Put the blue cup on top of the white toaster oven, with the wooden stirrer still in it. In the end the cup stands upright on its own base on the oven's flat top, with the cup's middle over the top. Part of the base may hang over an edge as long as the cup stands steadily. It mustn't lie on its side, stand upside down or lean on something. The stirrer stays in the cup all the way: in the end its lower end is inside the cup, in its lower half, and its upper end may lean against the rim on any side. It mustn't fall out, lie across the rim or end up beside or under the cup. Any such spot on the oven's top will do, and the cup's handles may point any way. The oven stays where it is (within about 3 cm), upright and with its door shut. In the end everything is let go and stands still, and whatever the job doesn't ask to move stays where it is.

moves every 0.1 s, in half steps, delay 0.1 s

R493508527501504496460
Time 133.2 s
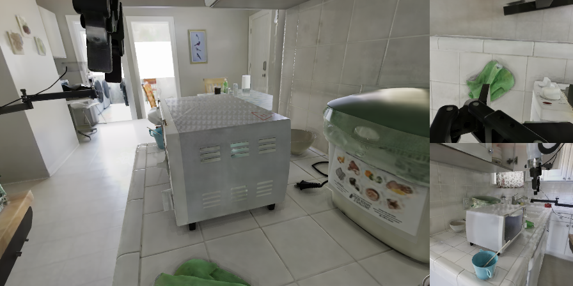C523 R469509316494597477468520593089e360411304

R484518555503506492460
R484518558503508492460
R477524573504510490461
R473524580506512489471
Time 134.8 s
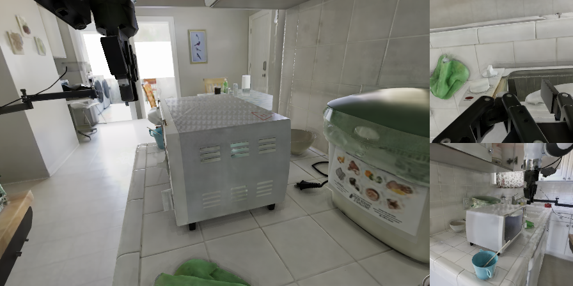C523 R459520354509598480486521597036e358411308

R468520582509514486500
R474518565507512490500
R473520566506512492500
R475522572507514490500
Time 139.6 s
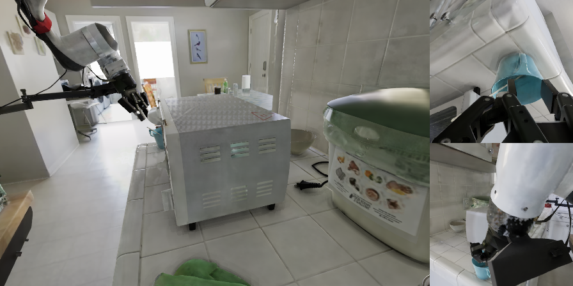C523 R434553445546587483534500594036e393433354

hold
hold
hold
hold
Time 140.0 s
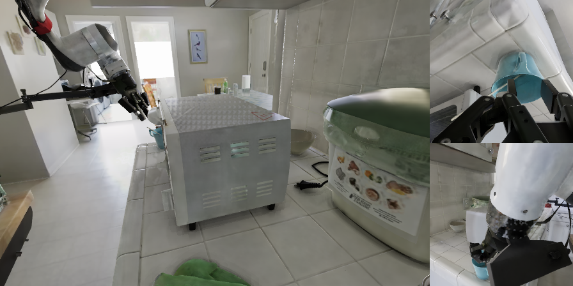C523 R434553446547586482534500594036e393434355

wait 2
R501522499
R506542497
R506554497
R504558499
R503552506
R501542510506498503500
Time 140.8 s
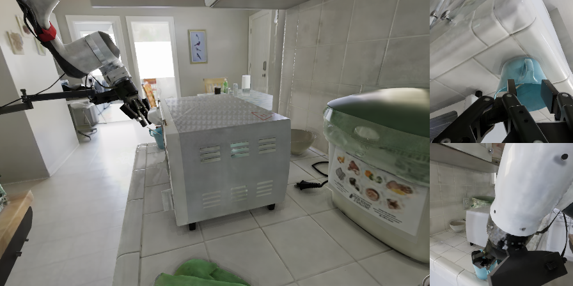C523 R435560444548586480535502594036e395436357

R500534511506498503500
R500526511506498503500
R499518510506498503500
R499518510506498503500
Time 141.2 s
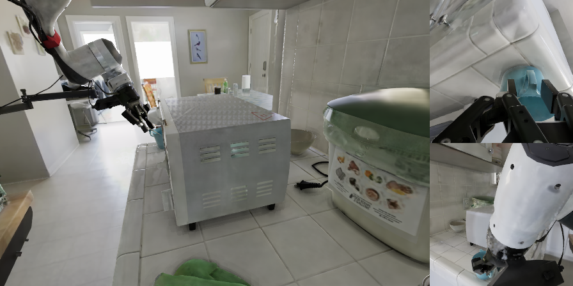C523 R436564444548586481535502594036e396439359

R500520508504498501500
R500522508
R499520510
R499516510506498503500
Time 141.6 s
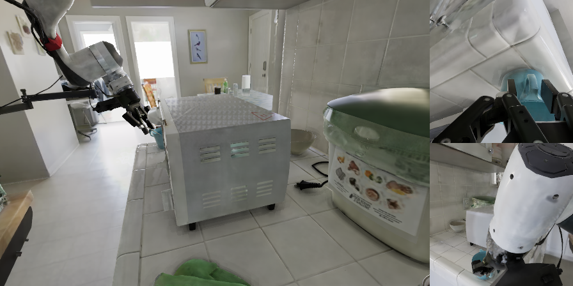C523 R436566443548586480535502594036e396440359

R497510511506498503500
R499506510506498503500
R499504510506498503500
R497504508506498503500
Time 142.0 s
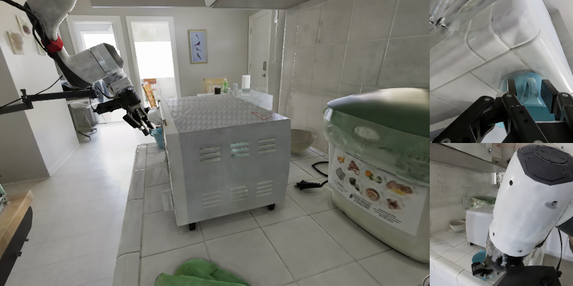C523 R436567444548586481535502594036e397440360

R497504506
hold
hold
hold
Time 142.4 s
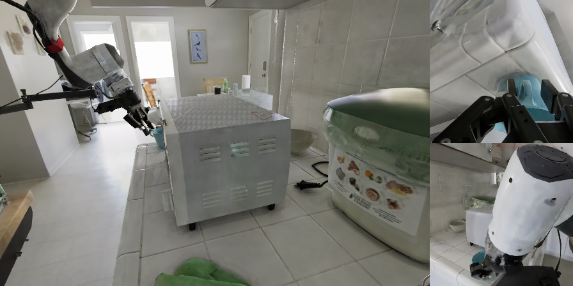C523 R436568445547587483534500594036e397440360

R499500496
R499500496
R499500496
R499498496
R500498497
hold
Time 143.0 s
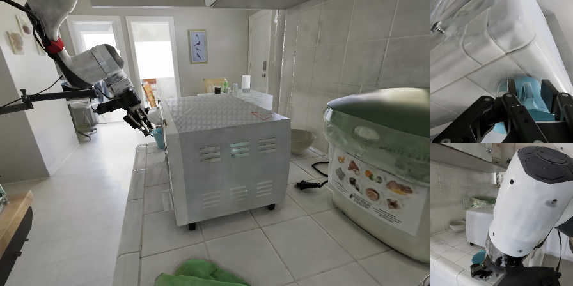C523 R436568445547587483534500594036e397440360

R501496499
R501496499
R501496499
R501496499
R501496499
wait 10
R500500500500500500464
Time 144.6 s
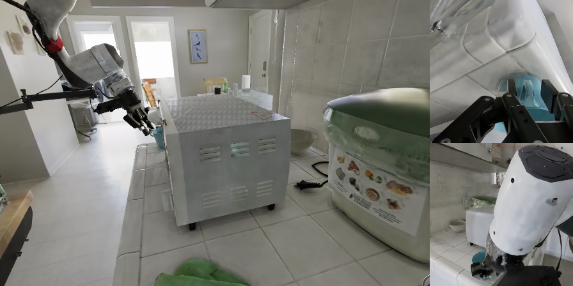C523 R436568445547587483534500594036e397440359

R500500500500500500464
R500500500500500500467
R500500500500500500477
R500500500500500500487
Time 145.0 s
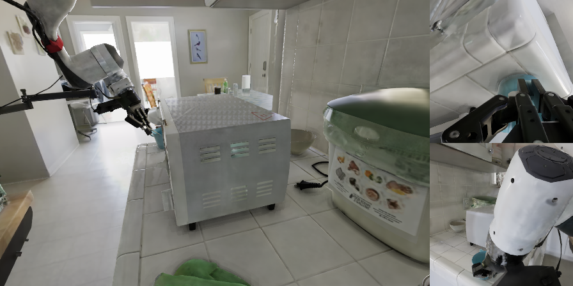C523 R436568445547587483534500594011e397440359

R500500500500500500491
R500500500500500500491
R500500500500500500491
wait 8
R500488500
R500476500
R500446500
R497418500
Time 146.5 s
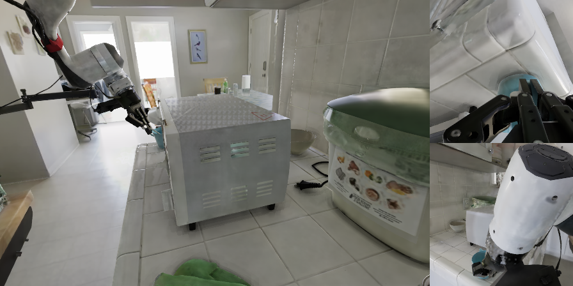C523 R437567445547586484534499594009e396439359

R494402497
R492396491494500503491
R490424484493500504491
R489454483491500506491
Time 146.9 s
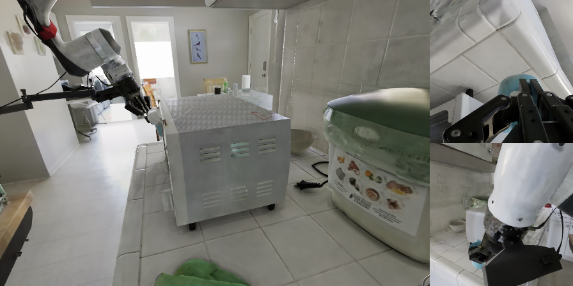C523 R438554447549586486534496594009e394434355

R487482482491500506491
R487498484491500506491
R489502486491500506491
R490498490491500506491
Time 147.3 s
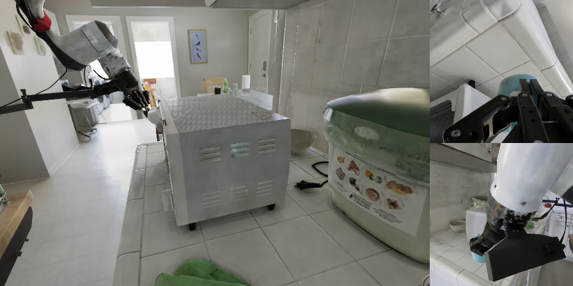C523 R437551446549586486533496594009e392432353

R492496494494500506491
R496494499
R500494503
R501494504
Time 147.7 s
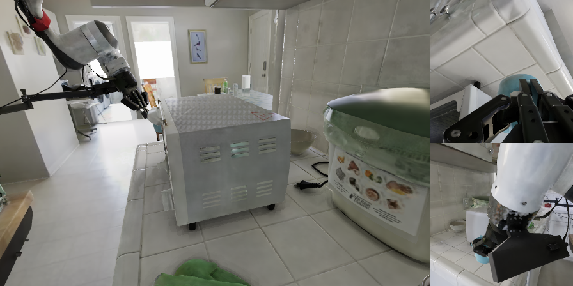C523 R436551444547587484533500594009e392432353

R503498506
R501500504
hold
hold
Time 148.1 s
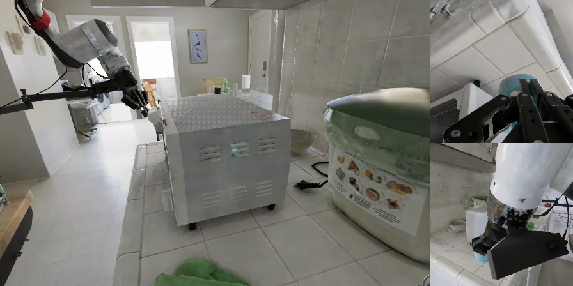C523 R436550445547587483533500594009e392432353

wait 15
R500474503
R500448503500502500491
R501406499
R503368492
R509344477
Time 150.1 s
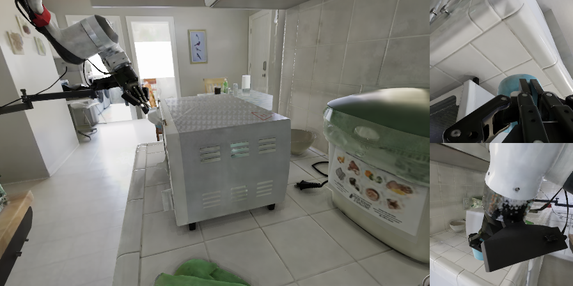C523 R436545446546587483535500594009e391431352

R514334463
R527344439
R539356422
R546390410
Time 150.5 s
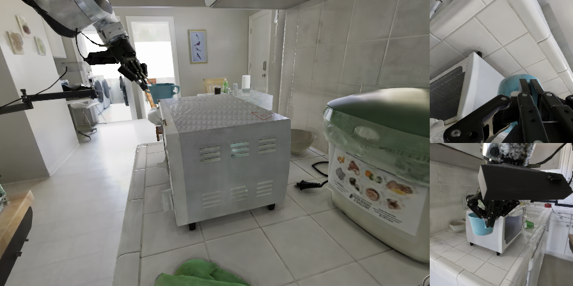C523 R439523444546587483535499594009e385424344

R546420401
R545444397
R545464394
R546476396
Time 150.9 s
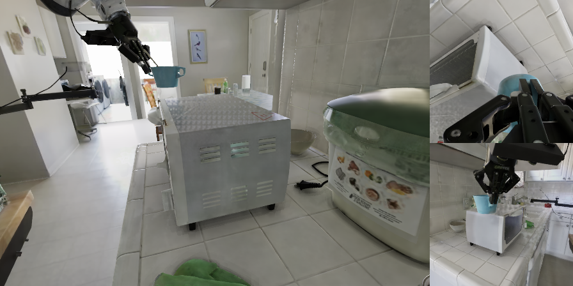C523 R447510434546587482535501594009e380418335

R550484397
R550496397
R550504397
R547510400
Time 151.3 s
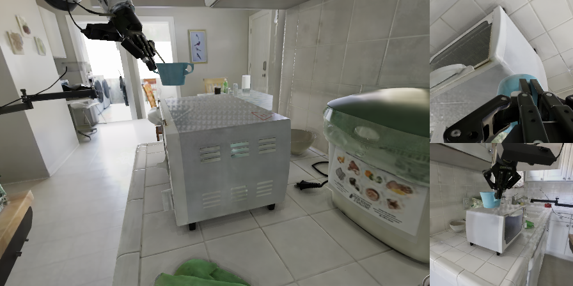C523 R455508421545587481536502593009e377415329

R532508424
R524514434
R519518445503496497491
R517520449503496497491
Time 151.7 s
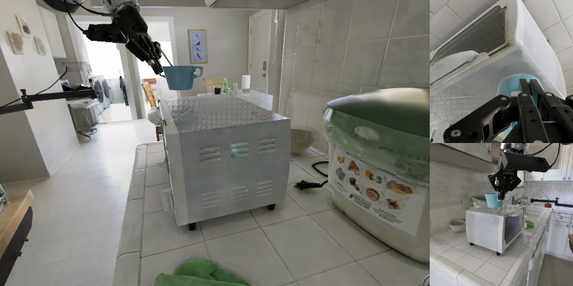C523 R461510411545587481536502593009e374414325

R517518452503496497491
R514518460504496496491
R513516468503496494491
R509512472503494494491
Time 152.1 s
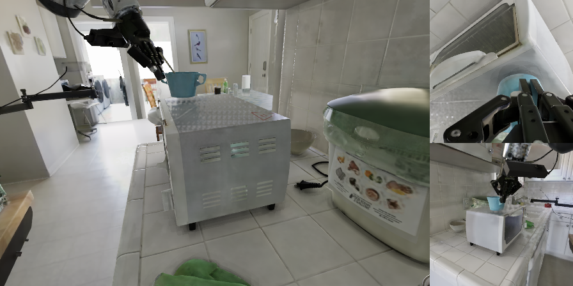C523 R463514406544588481536502593009e374414324

R507510476501494493491
R510506479501494493491
R510506482501494493491
R510508482501496493491
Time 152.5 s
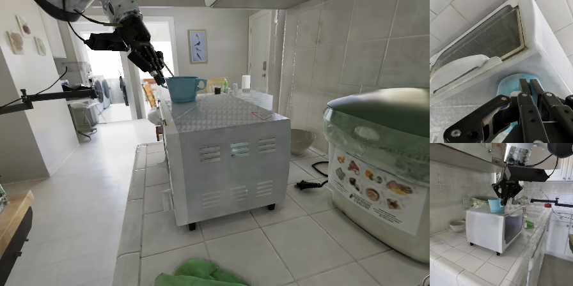C523 R463517405544588481536502593009e375414324

R509510483501496493491
R509508483501496493491
R509508483501496493491
R507506484503498494491
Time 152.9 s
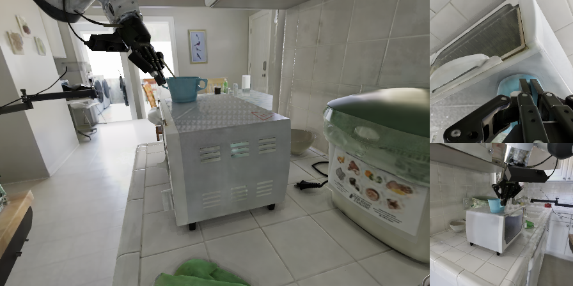C523 R464517405544588481535502594009e375414324

R507506484503498494491
R507506484503498494491
R504504484503498494491
R502502487
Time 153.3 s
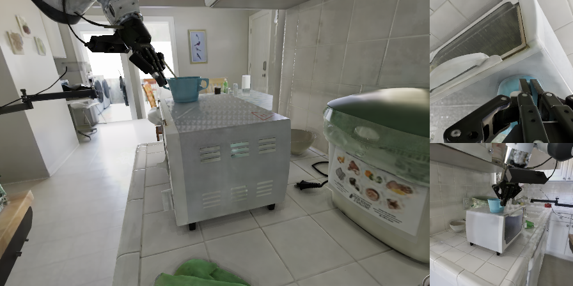C523 R465518404546587483534501594009e374414323

R499502490
R499502490
R499502493
R500500494
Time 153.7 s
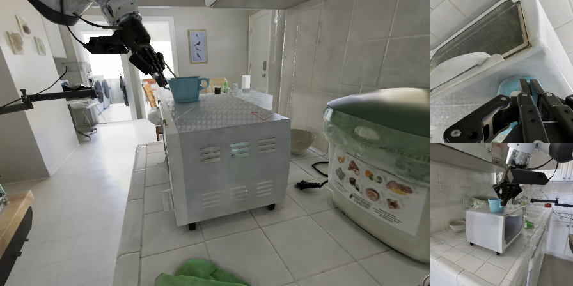C523 R465518403547587483534500594009e374413322

hold
hold
hold
hold
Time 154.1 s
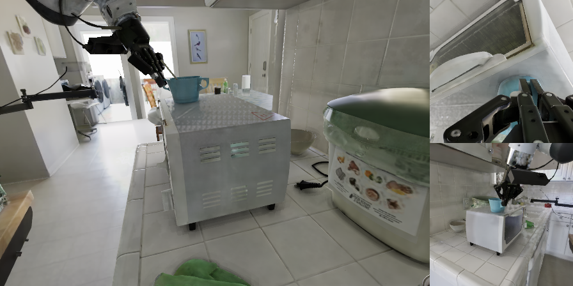C523 R465518403547587483534500594009e373413322

hold
R500500503500500500527
R500500503500500500527
R500500503500500500526
R500498503500500500516
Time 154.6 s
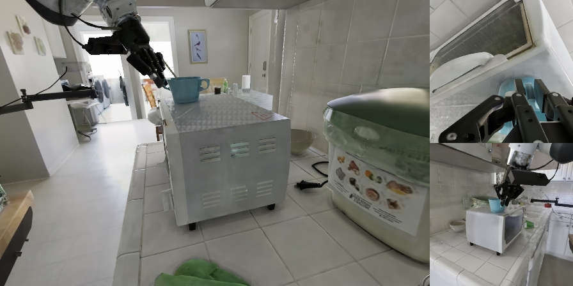C523 R465518402547587483534500594024e373413322

R501496504500500500507
R501496504
R501496504
R501496504
R501496504
R501496504
R501498504
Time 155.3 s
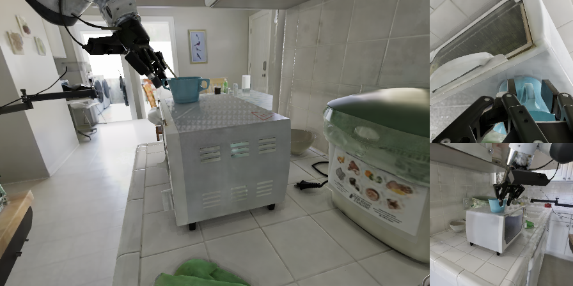C523 R465518402547587483534500594036e373413322

hold
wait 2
R493486501
R487468504
R472432508
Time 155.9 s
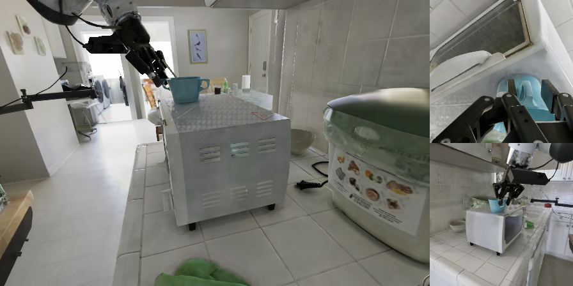C523 R465517403547586484534499594036e373413322

R455402511
R442392512
R435394511
R449430502497498506500
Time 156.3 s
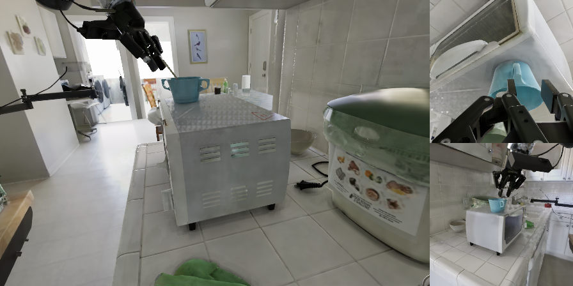C523 R462505406549586484535498594036e369412320

R465464496497498506500
R477492491496498507500
R486506491497498508500
R486508491497498508500
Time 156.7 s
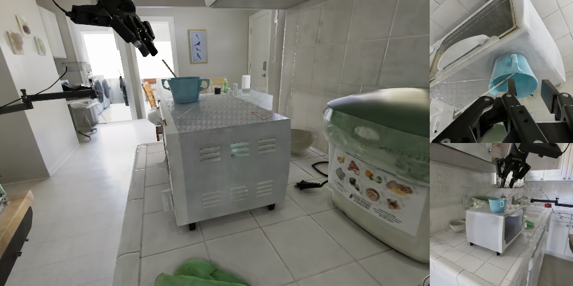C523 R458498407550585484535497594036e364412318

R487508493497498508500
R490506493497498506500
R493502496
R496500496
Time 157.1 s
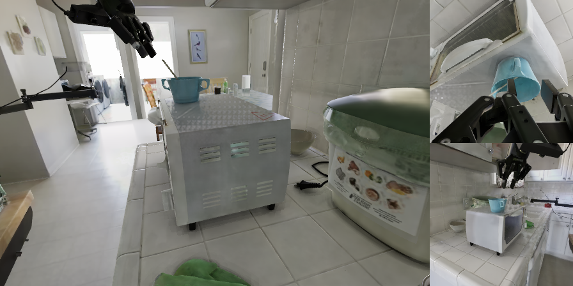C523 R456499406548586483534500594036e364412318

hold
hold
hold
hold
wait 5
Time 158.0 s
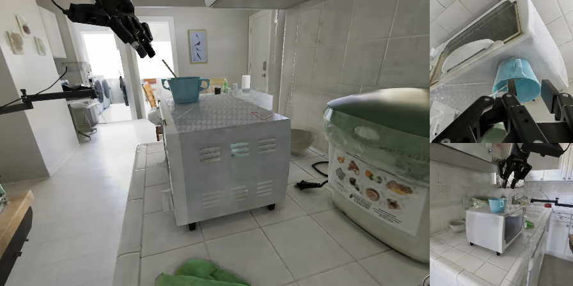C523 R456499406547586483534500594036e364412317

hold
hold
hold
hold
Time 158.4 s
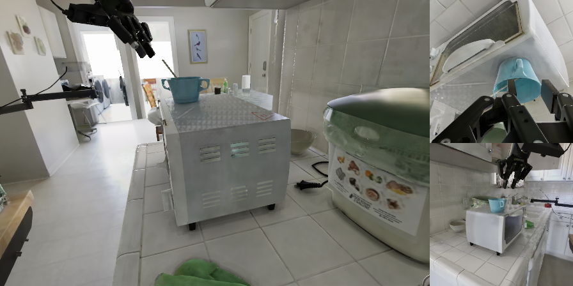C523 R456499406547586483534500594036e364412317

hold
hold
hold
hold
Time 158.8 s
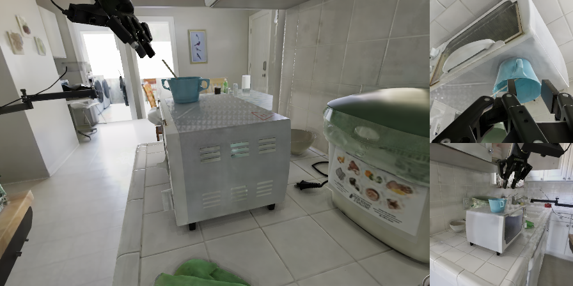C523 R456499406547586483534500594036e364412317

done
